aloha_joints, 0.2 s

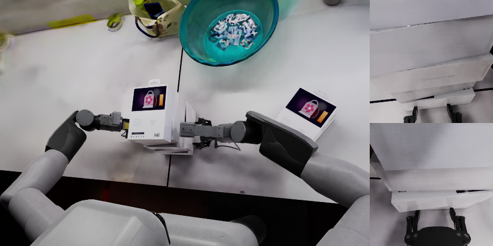R joints 36 30 -71 -97 21 25 27, 340 129 22, 11 78 -61, 99 -5 11, 65. L joints -51 69 87 -69 -46 -35 -65, 357 279 26, 3 -82 -57, -100 3 -9, 66. Camera 152 -202 896, 23 39 -89, 10 -92 -38
[-0.882, 1.201, 1.518, -1.203, -0.806, -0.610, -1.140, 0.94, 0.629, 0.515, -1.235, -1.689, 0.375, 0.435, 0.467, 0.92]

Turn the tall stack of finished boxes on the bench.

[-0.897, 1.161, 1.511, -1.140, -0.823, -0.630, -1.195, 0.93, 0.580, 0.503, -1.211, -1.735, 0.361, 0.487, 0.421, 0.91]
